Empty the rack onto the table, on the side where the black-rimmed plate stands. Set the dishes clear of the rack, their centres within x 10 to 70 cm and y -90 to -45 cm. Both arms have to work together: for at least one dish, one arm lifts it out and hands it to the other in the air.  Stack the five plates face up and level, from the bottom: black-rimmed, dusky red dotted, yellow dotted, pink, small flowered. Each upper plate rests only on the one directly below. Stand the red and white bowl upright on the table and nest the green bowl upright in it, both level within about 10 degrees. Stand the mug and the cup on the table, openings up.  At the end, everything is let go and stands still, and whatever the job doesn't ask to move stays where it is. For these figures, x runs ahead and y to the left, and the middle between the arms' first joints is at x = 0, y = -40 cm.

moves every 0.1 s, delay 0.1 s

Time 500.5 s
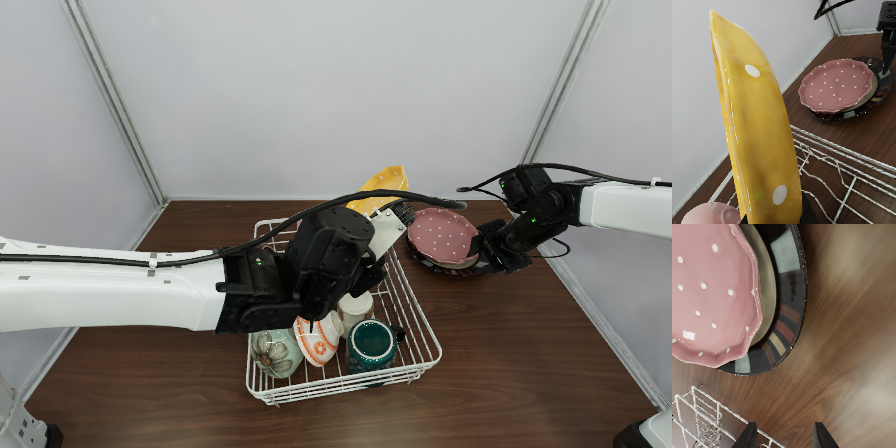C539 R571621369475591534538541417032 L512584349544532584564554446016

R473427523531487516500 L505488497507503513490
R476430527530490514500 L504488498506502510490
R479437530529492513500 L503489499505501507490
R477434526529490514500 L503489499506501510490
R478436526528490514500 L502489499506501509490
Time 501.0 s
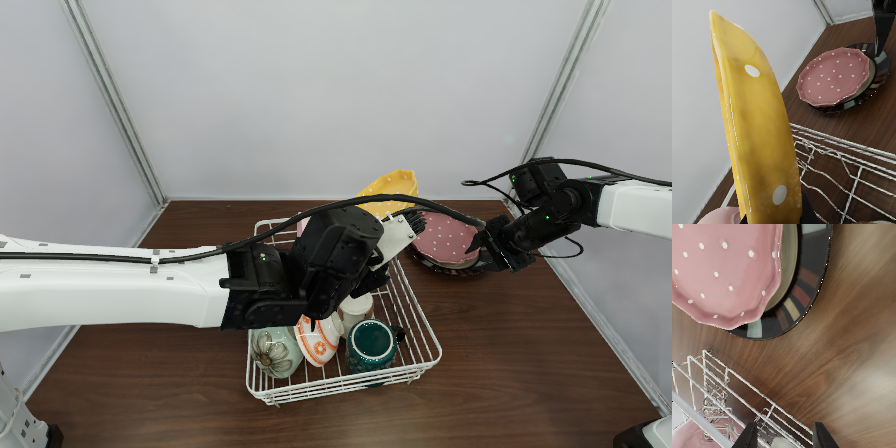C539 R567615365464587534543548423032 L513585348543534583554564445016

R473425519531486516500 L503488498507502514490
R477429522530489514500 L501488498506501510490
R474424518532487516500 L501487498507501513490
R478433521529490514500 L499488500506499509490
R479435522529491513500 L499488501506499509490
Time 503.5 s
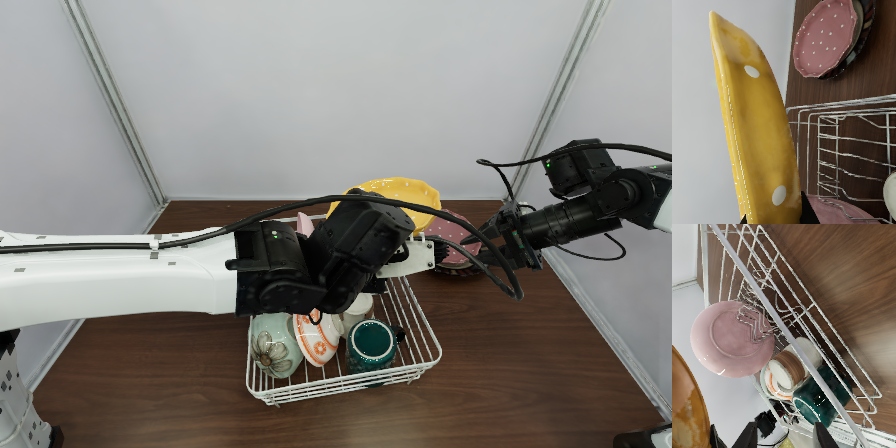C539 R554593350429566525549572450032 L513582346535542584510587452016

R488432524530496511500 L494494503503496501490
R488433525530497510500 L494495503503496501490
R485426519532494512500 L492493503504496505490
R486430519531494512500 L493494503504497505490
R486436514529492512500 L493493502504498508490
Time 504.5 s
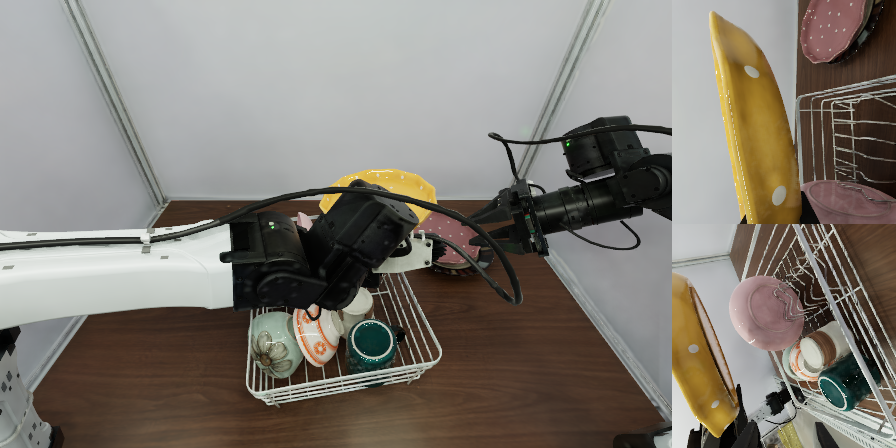C539 R549580348420555526545582465032 L511578347529541587501590457016

R481462520522496508500 L493496501503498508490
R482463520521497508500 L493497501503498507490
R482464520520497509500 L492499501503498507490
R482465520520497509500 L492498501502498507490
R485466521519498509500 L494498501502499506490
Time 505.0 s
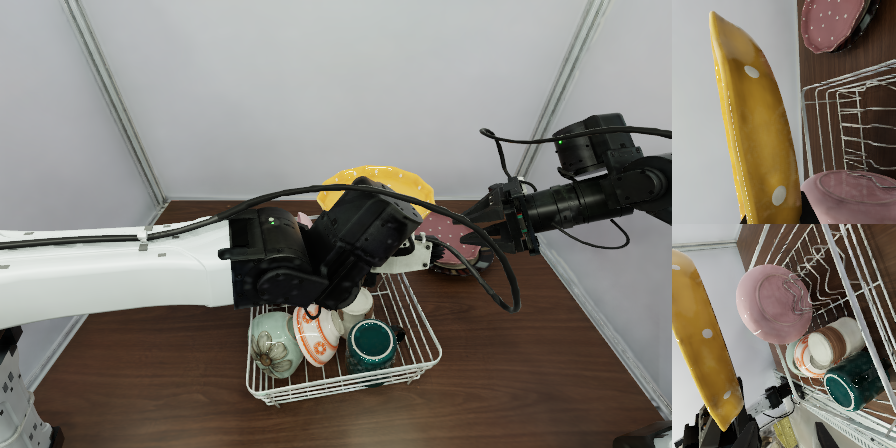C539 R545579347418552524545584471032 L509577346526540588494591460016

R487468520518499508500 L495497501501498504490
R489470520517499507500 L496499501501498502490
R490471520516500507500 L496499501
R491471520516500507500 L496500501
R491471520516500507500 L496501501
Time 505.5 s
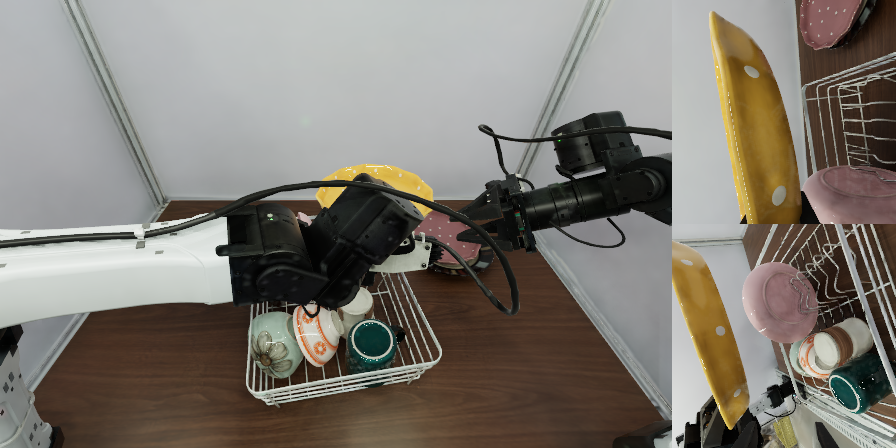C539 R544577348417550524544586473032 L509576346525541588491591460016

R491472519516500506500 L496500501
R492474518515500506500 L497501500
R494477516514500505500 L498501500
R496481515512500504500
R497485512510500503500
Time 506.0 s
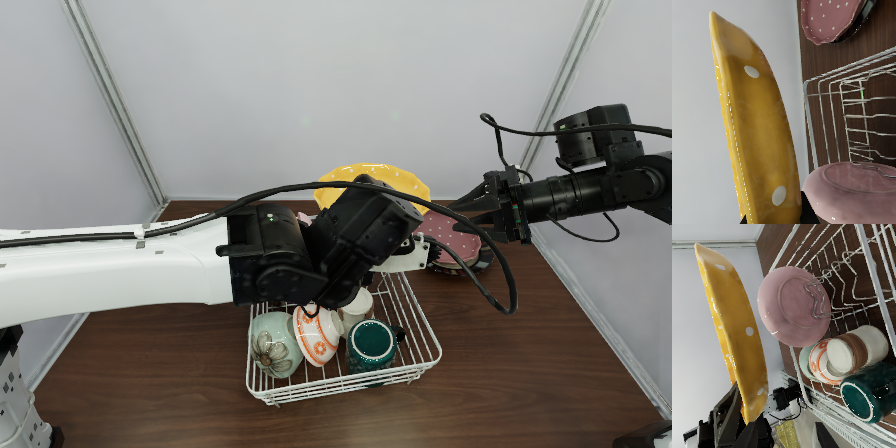C539 R542574350415546527541589479032 L508576347523540589491592461016

R498488509508500502500
R499492506506500501500
R500495504504500501500
R500497502
hold
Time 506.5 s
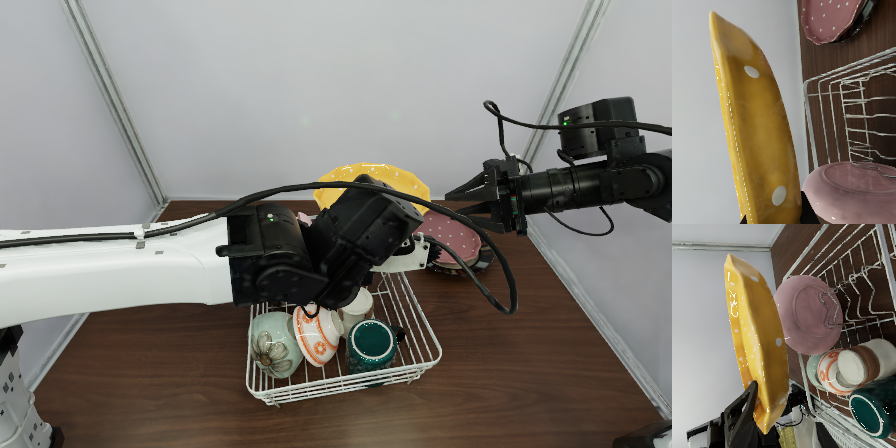C539 R541570353414542530539591485032 L508576347523540589491592461016

hold
R501502499
R501502499
R501502499
R501502499
R501502499
R500502499
R500502499
R500502499
R509503508499505497467
R517504518498510494467
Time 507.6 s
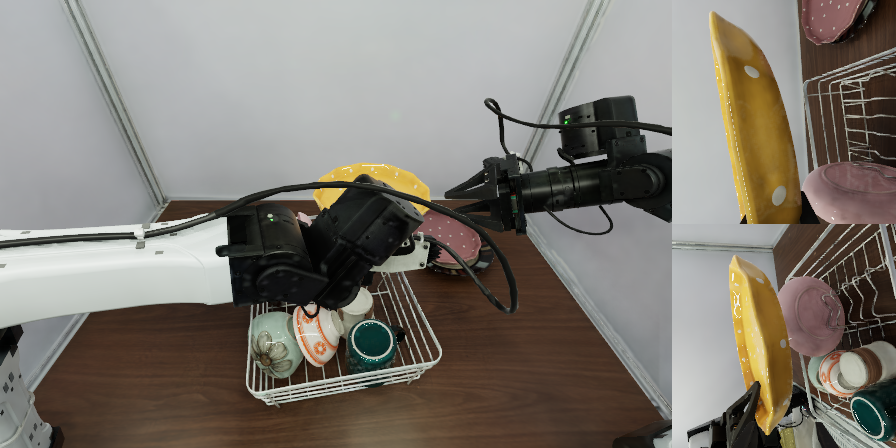C539 R541570353414541531539591486025 L508576347523540589491592461016

R525508528496515491481
R533512538495519488500
R528514532495517489500
R528521531493517487500
R528525530491517486500
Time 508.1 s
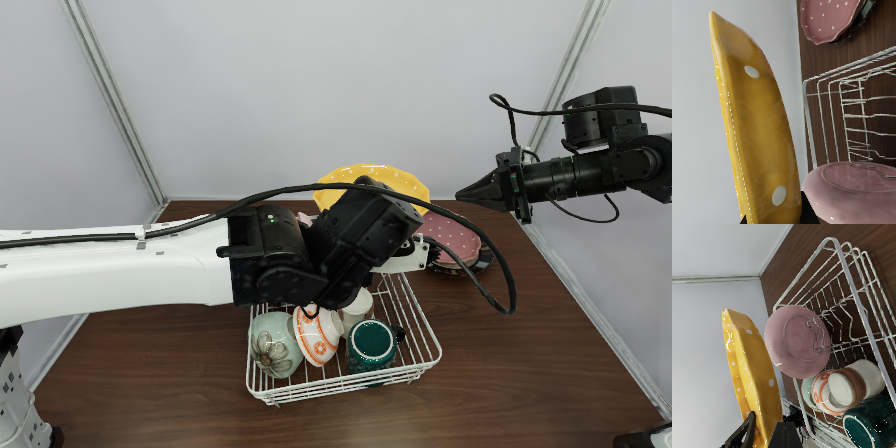C539 R548572361422549539543587477000 L508577347523540589491591461016

R527522529492516487500
R528528531491517486500
R528533530489517486500
R526530527489516487500
R527534528488516487500
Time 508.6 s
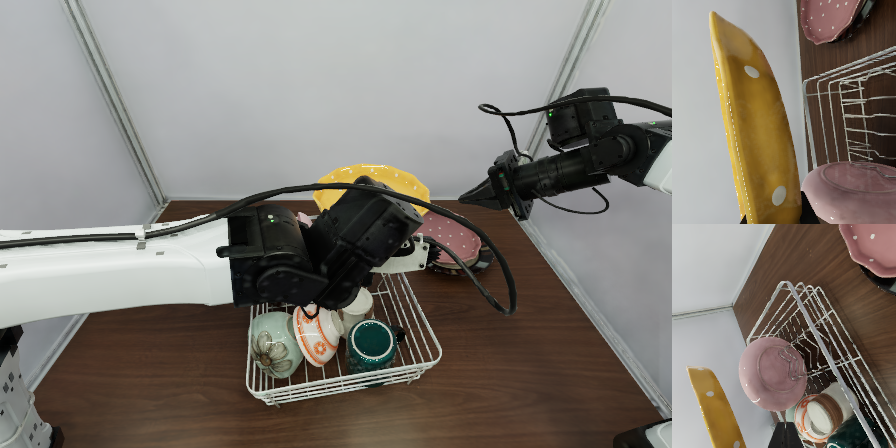C539 R554580371435562544549578462000 L508577347523540589491591461016

R527536527487516486500
R525533524488515487500
R525537524487515486500
R526540522486516486500
R525536520487515487500
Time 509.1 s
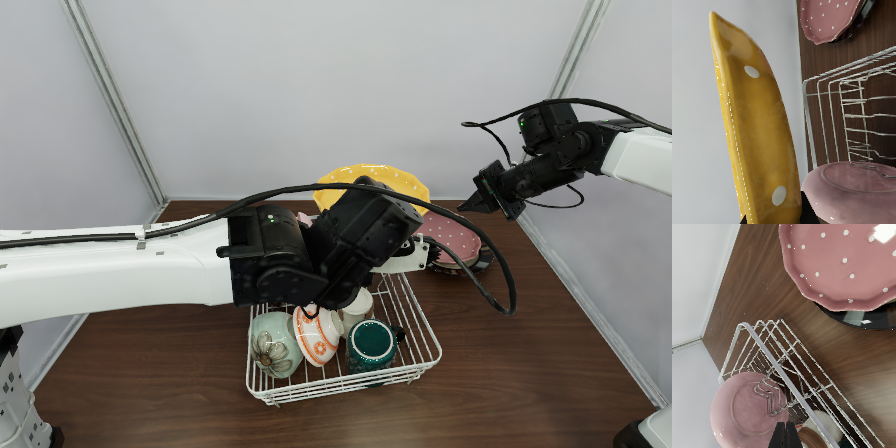C539 R559592380450576541553565445000 L508577347523540589491591461016

R525539520486515486500
R525541519486515485500
R524538518487514486500
R526541517486514485500
R526539514486514485500
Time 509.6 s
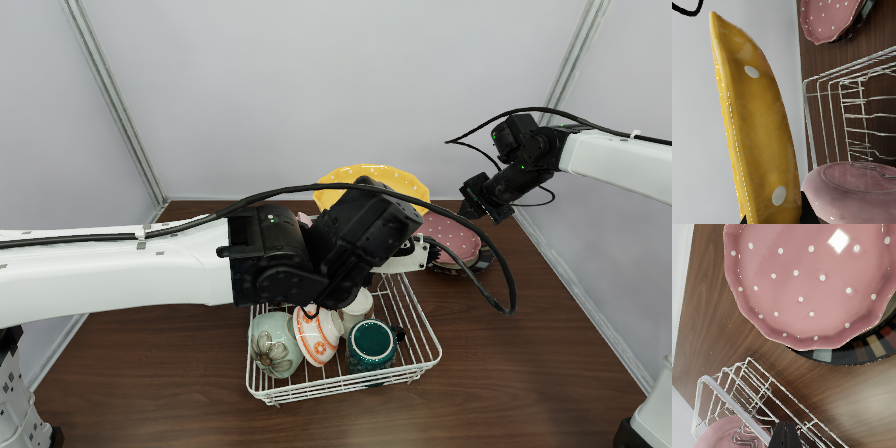C539 R564606388464587534552549430000 L508577347523540589491591461016

R525536513487514485500
R522527507490511488500
R522523504491510488500
R521518503492509489500
R521516505493509489500
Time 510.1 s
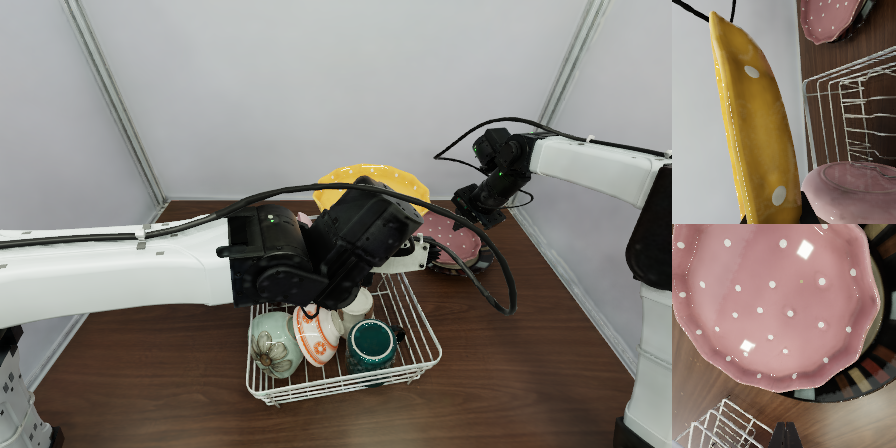C539 R568616393477593527550535421000 L508577347523540589491591461016

R520517503493509490500
R520517500493508491500
R519515500493508491500
R519513501494507492500
R519513501494507492500
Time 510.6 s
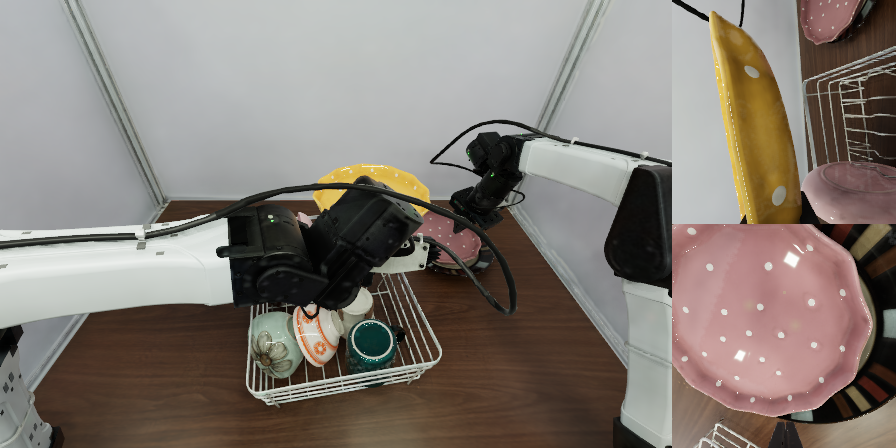C539 R570621395483596523548529417000 L508577347523540589491591461016

R519513499494507492500
R518511498495506492500
R516508497496505493500
R514506497496505493500
R514505497497504494500
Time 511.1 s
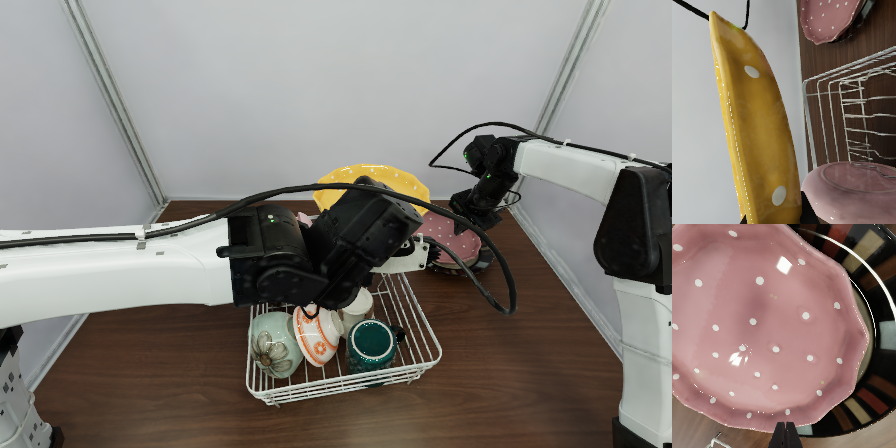C539 R571623396486597521546525415000 L508577347523540589491591461016

R514505497497504494500
R513506496497504494500
R512505496497503495500
R509505497497503496500
R505503498498501498500
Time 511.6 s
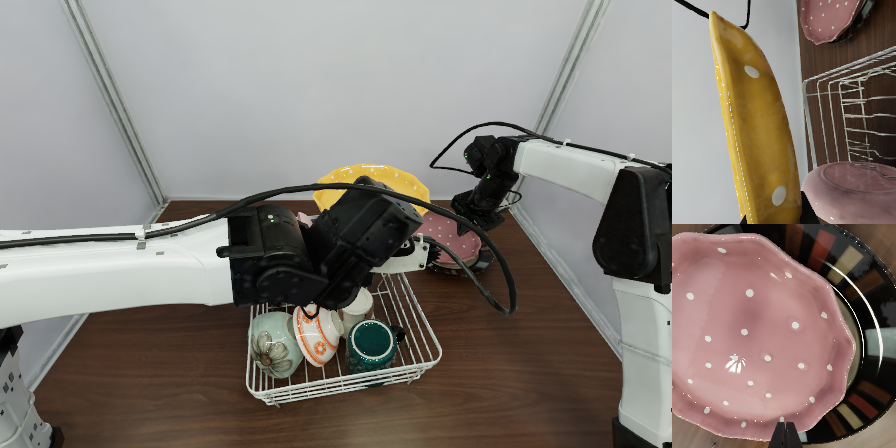C539 R574624396490598520545522413000 L508577347523540589491591461016

hold
R499498501
R498497501
R498497502
hold
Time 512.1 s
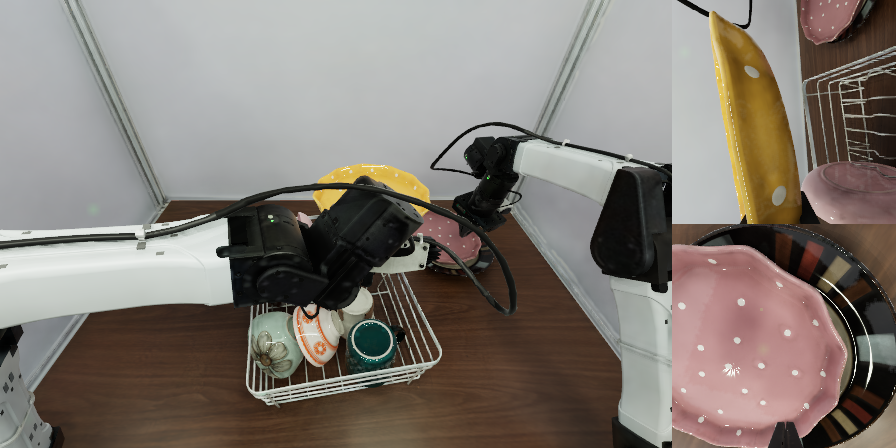C539 R575624396492598519544520413000 L508577347523540589491591461016

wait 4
R499504499
R499507499500501501500
R500511498
R500515497
R500520495499502501500
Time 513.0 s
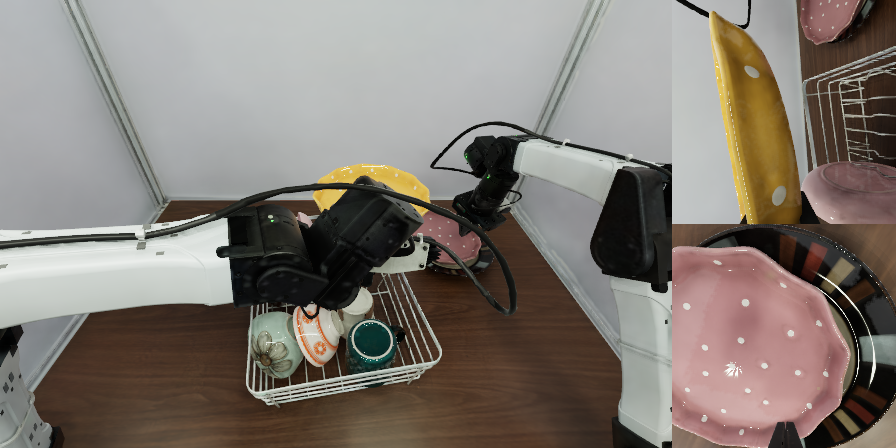C539 R575624396492598520544521413000 L508577347523540589491591461016

R501522494499503501500
R501523495499504501500
R501522496500504501500
R501522497501504502500
R501524497501503502500
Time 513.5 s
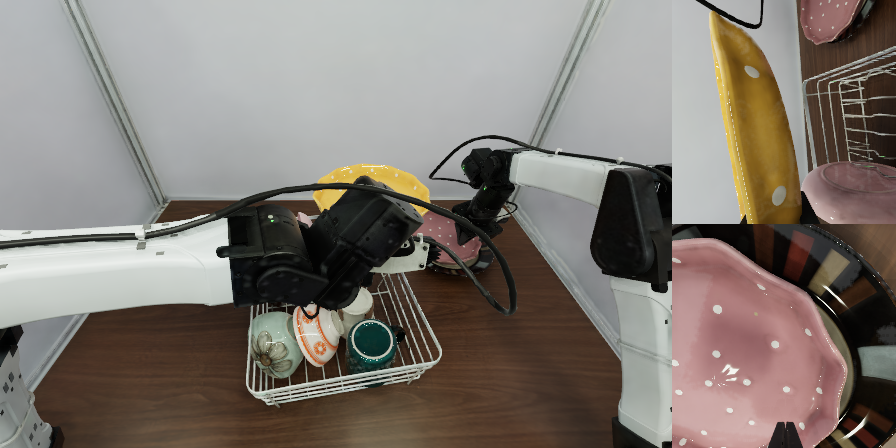C539 R575631395492598518542520411000 L508577347523540589491591461016

R502522494
R503519493
R505512487
R507504485
R506494485503501501500
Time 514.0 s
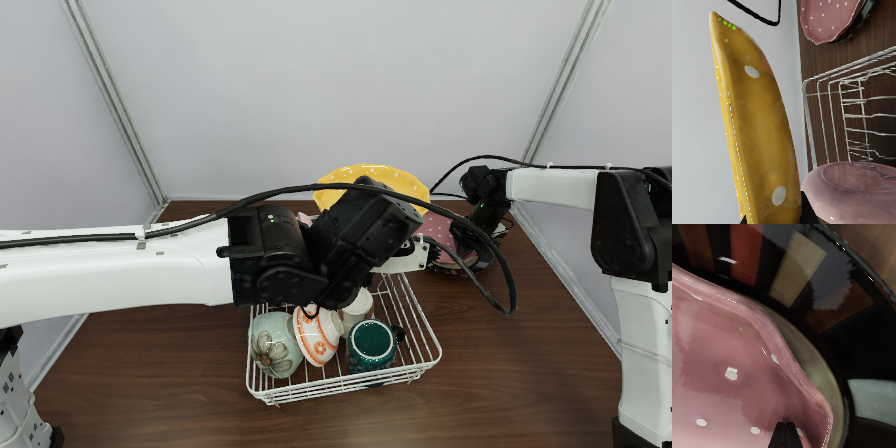C539 R576640392493598516541518410000 L508577347523540589491591461016

R506490485
R506493485
R506494484
R506494483
R507494481
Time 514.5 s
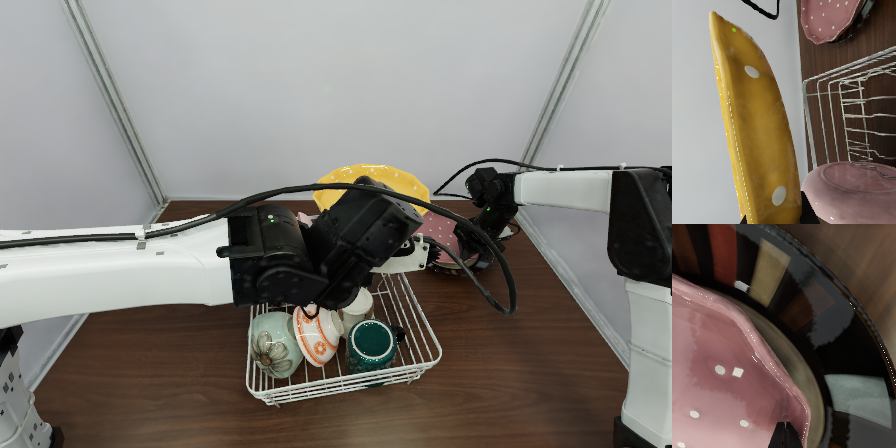C539 R577639390492598520540521411000 L508577347523540589491591461016

R507495481
R506496483
R504498485
R503499486
R503499487
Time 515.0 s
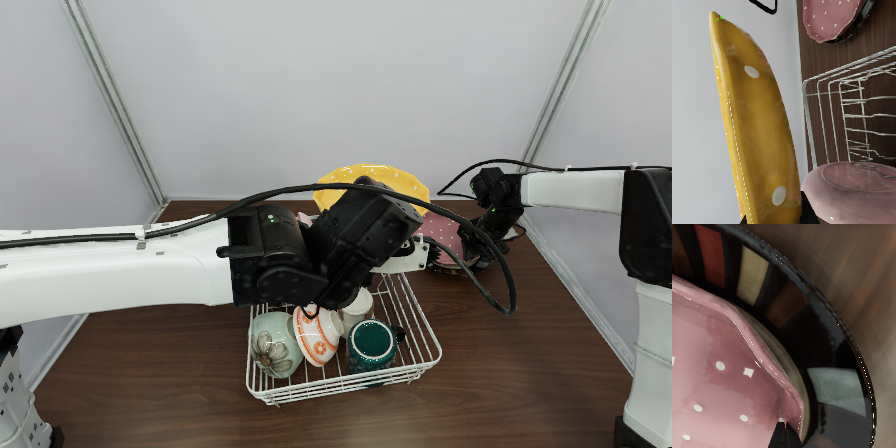C539 R579638388492597521539523411000 L508577347523540589491591461016

R503499487
R503499487
R503499487
R503500490
R502502493
R501503495
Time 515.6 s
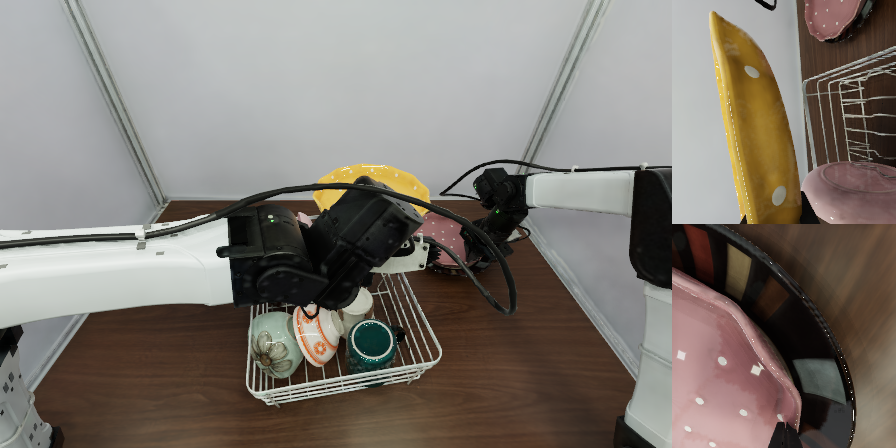C539 R579637386491597522539523411000 L508577347523540589491591461016

R500503496
R500503496
R500502496
R500502496
R500502496
R500502497
R500502497
R500502497
R500502497
R500502497
R500502497
R500502497
R500502497
R500502497
R500502497
R501501495
R502500494
R503499492
R504498491
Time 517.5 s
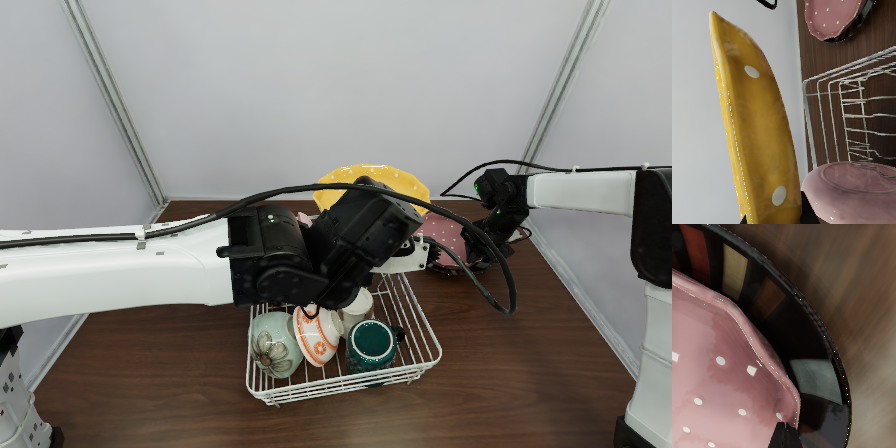C539 R579637385492597521540522411000 L508577347523540589491591461016

R505497490
R505497491
R505498494
R504498498
R503499501
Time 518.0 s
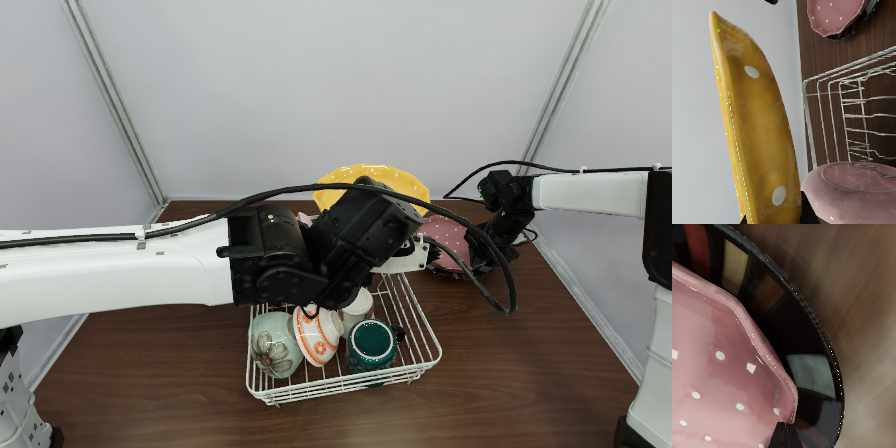C539 R580636381491598519540521411000 L508577347523540589491591461016

R503499502
R503499502
R503499502
R503499502
R503499502
R503500503
R502499503
R502499503
R502500503
R502500503
R502500503
R501500503
R501500503
R501494502499503499522
R500489501497504498522
R500489501497504498519
R500493498496504499500
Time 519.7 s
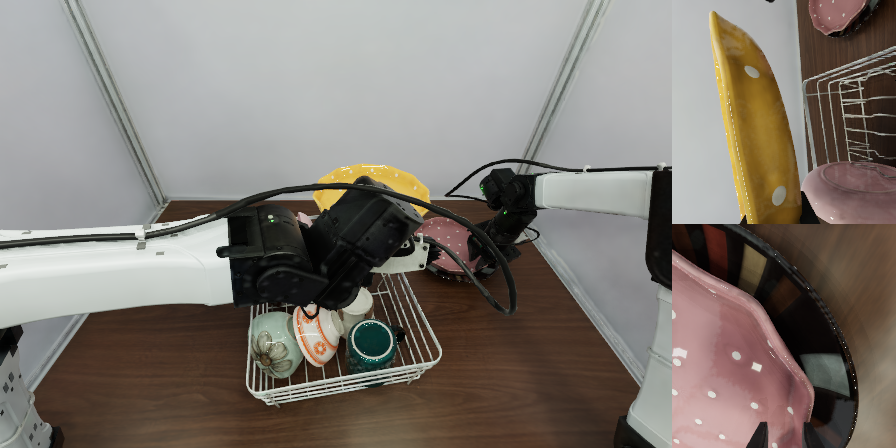C539 R581635381492598518539520410020 L508577347523540589491591461016

R496496505
R493496516504502502500
R491499519506501502500
R491501520507501502500
R491501521507501502500
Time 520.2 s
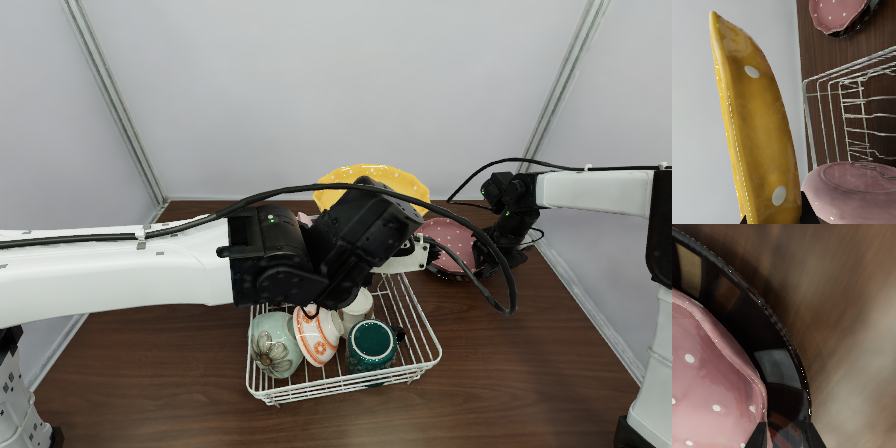C539 R583636376495599510538512408020 L508577347523540589491591461016

R491504520507501502500
R491507519506501502500
R491508519506501502500
R491508519506501502500
R491507519506501502500
R491507518506501502500
R490507518505501502500
R491507518505501502500
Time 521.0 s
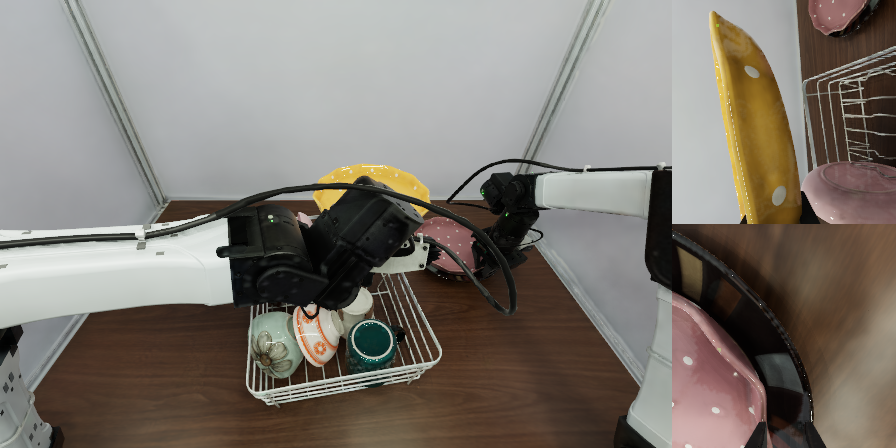C539 R583636377495599511538512408020 L508577347523540589491591461016

R491506516505500502500
R491504514504500502500
R492502512504500502500
R493500510503500502500
R494500508503500502500
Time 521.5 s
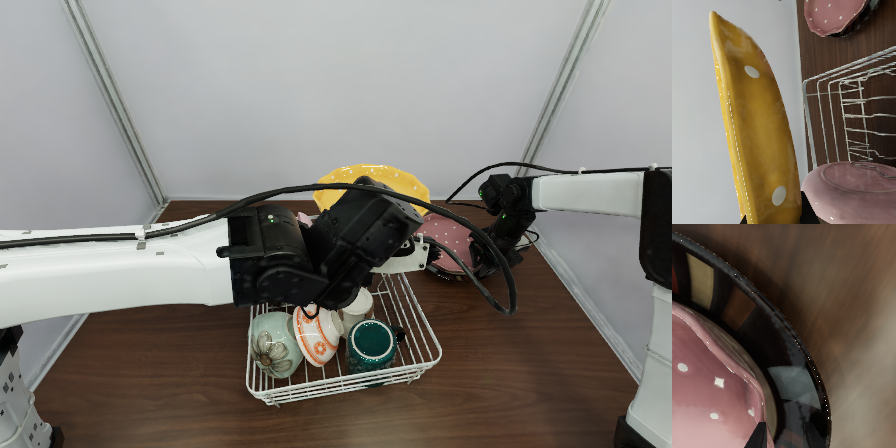C539 R583638379495599514536515408021 L508577347523540589491591461016

R495498507
R495498506
R495498506502499501495
R495499507502499501495
R495499506502499501491
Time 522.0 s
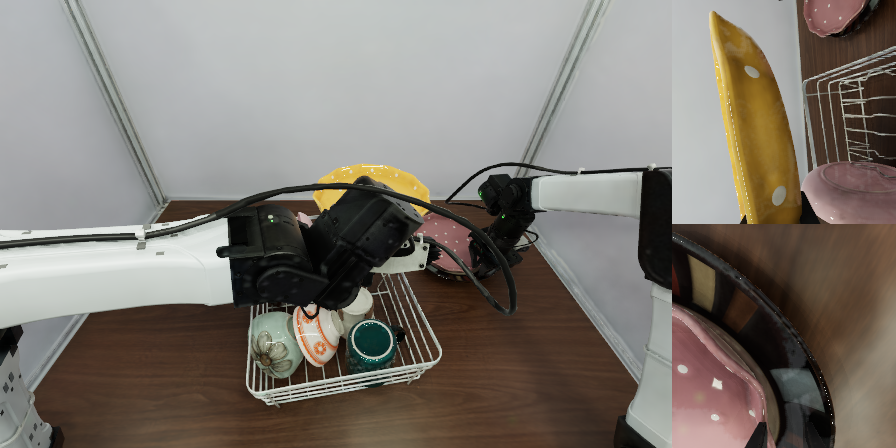C539 R582638379495599514536515408019 L508577347523540589491591461016

R496499505502499501492
R496499504501499501493
R497499502500499501495
R497499501500499501495
R498499500500499501495
